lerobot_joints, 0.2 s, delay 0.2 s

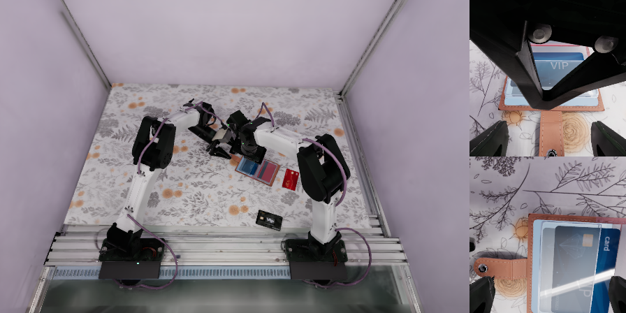R joints 38 115 84 -49 10 58, 347 -79 55, 23 -3 -97, -38 -92 -6, 79. L joints -24 146 113 -61 64 94, 371 -17 44, -38 -81 -44, -91 42 1, 58. Camera -110 4 850, 49 -4 -87, 0 -100 4
{"right_j1.pos": 37.6, "right_j2.pos": 115.1, "right_j3.pos": 83.6, "right_j4.pos": -48.5, "right_j5.pos": 9.5, "right_j6.pos": 58.4, "right_grip.pos": 85, "left_j1.pos": -23.5, "left_j2.pos": 146.2, "left_j3.pos": 113.2, "left_j4.pos": -60.9, "left_j5.pos": 63.6, "left_j6.pos": 94.1, "left_grip.pos": 63}

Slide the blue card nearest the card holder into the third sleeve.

{"right_j1.pos": 38.3, "right_j2.pos": 115.0, "right_j3.pos": 83.9, "right_j4.pos": -52.8, "right_j5.pos": 13.0, "right_j6.pos": 61.1, "right_grip.pos": 86, "left_j1.pos": -23.5, "left_j2.pos": 146.2, "left_j3.pos": 113.2, "left_j4.pos": -60.6, "left_j5.pos": 63.6, "left_j6.pos": 94.0, "left_grip.pos": 62}
